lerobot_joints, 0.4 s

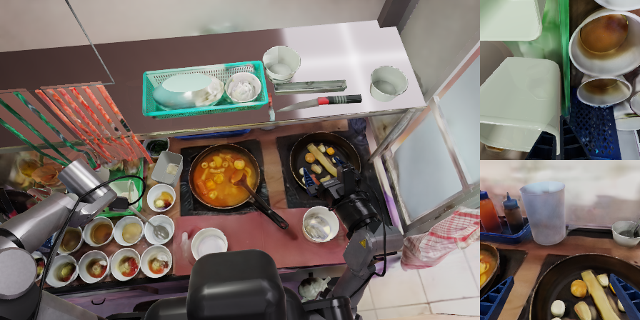R joints -8 -13 -42 -134 123 -78 65, 434 -312 148, 91 27 -31, 27 -96 -5, 101. L joints 26 149 22 -112 -77 -62 -43, 374 413 143, 14 45 -88, -99 5 -14, 3. Camera 49 -47 1089, 41 -2 -91, -9 -100 -2
{"right_j1.pos": -8.0, "right_j2.pos": -13.0, "right_j3.pos": -41.9, "right_j4.pos": -134.5, "right_j5.pos": 122.6, "right_j6.pos": -77.6, "right_j7.pos": 65.3, "right_grip.pos": 100, "left_j1.pos": 26.1, "left_j2.pos": 149.0, "left_j3.pos": 22.4, "left_j4.pos": -112.3, "left_j5.pos": -76.8, "left_j6.pos": -61.7, "left_j7.pos": -43.1, "left_grip.pos": 3}

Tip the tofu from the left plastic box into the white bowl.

{"right_j1.pos": -8.0, "right_j2.pos": -13.0, "right_j3.pos": -41.9, "right_j4.pos": -134.5, "right_j5.pos": 122.6, "right_j6.pos": -77.6, "right_j7.pos": 65.3, "right_grip.pos": 100, "left_j1.pos": 21.1, "left_j2.pos": 146.7, "left_j3.pos": 21.5, "left_j4.pos": -113.0, "left_j5.pos": -75.4, "left_j6.pos": -65.4, "left_j7.pos": -40.8, "left_grip.pos": 0}
